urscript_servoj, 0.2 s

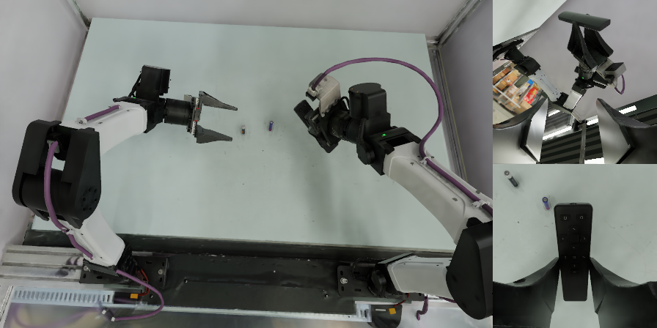R joints 19 85 52 -9 -16 -23, 361 -143 120, 60 49 -64, 71 -69 13, 38. L joints -10 106 60 -7 71 -91, 328 74 169, 3 -97 -26, 79 -14 60, 63. Camera -27 21 821, 36 1 -93, 5 -100 1
servoj([0.3360, 1.4890, 0.9128, -0.1509, -0.2729, -0.3928]) # right
rq_move(150) # right
servoj([-0.1796, 1.8524, 1.0506, -0.1181, 1.2421, -1.5883]) # left
rq_move(81) # left

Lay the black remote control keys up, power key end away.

servoj([0.2230, 1.6543, 1.0741, -0.4113, -0.1261, -0.1403]) # right
rq_move(255) # right
servoj([-0.1774, 1.8564, 1.0505, -0.1143, 1.2411, -1.5930]) # left
rq_move(79) # left
